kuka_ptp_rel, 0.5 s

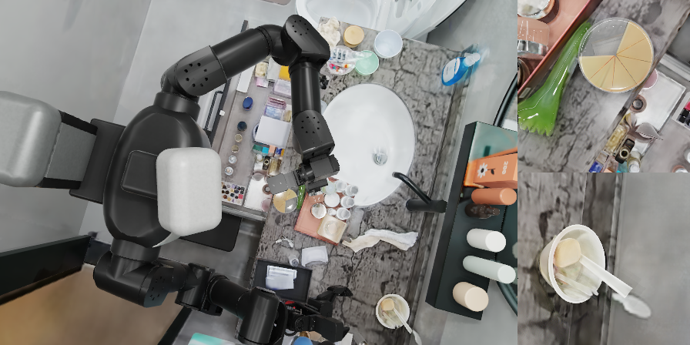R joints -20 -8 -1 -124 -1 82 12, 596 -244 556, 82 9 -56, 13 -99 2, 92. L joints -64 48 -68 -127 -21 17 -99, 363 107 549, 1 -4 -100, -53 85 -4, 32. Camera 234 12 1630, -2 7 -100, 97 26 0

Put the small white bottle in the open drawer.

L: PTP_REL {A1 -13.01, A2 -17.37, A3 -10.43, A4 27.78, A5 -0.97, A6 -20.08, A7 5.56}
L: GRIP(31.0)
